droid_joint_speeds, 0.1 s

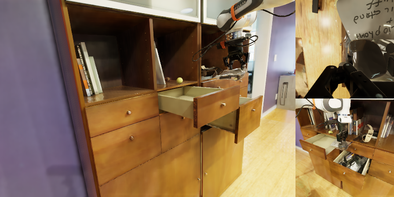R joints -5 15 -18 -83 -1 92 56, 570 -231 402, -11 -4 -99, 97 22 -12, 56. Camera -10 614 474, 90 -39 -22, -41 -91 -8

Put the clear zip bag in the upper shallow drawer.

[0.10, -0.12, 0.05, -0.13, -0.05, 0.02, 0.16, 0.80]
